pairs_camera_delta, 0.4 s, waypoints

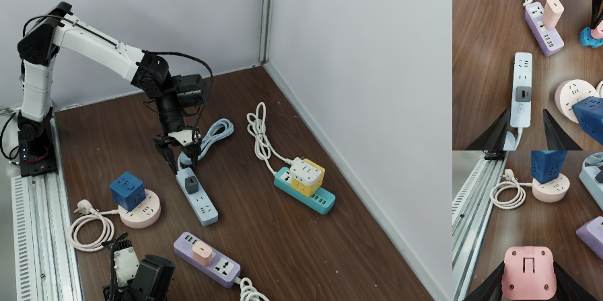R -194 277 903, -29 -3 95, 93 -24 28, 64. L -103 39 1068, 22 94 25, -88 30 -38, 51. Camera 896, 0 -69 -73

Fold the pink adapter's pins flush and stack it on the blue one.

R: position x=+3 y=+5 z=+8 rotation rx=+0.5 ry=+1.7 rz=+0.3 grip=-41 | L: position x=+0 y=+1 z=-3 rotation rx=-0.3 ry=+0.3 rz=+0.1 grip=+1
